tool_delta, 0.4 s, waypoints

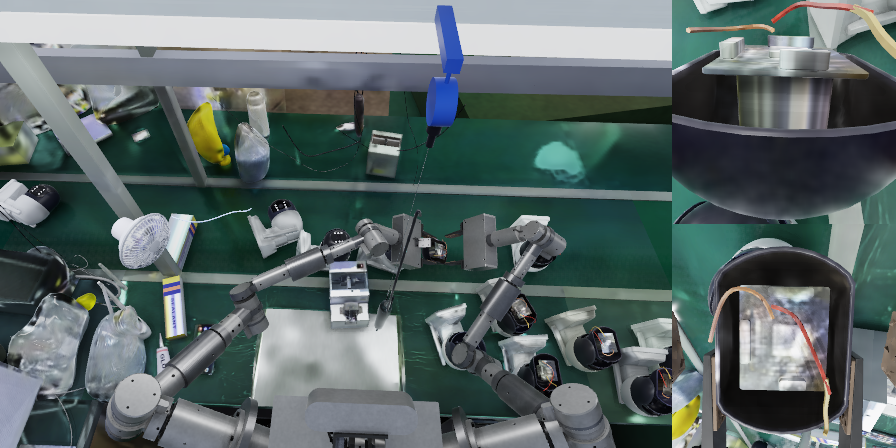R 360 1103 633, -44 85 30, -6 31 -95, 78. L 304 1127 645, 75 65 14, -7 28 -96, 73. Camera 1376, 0 83 55, 100 -1 0

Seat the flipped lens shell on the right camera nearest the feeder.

R506501477512497444500 L500501500499500459489
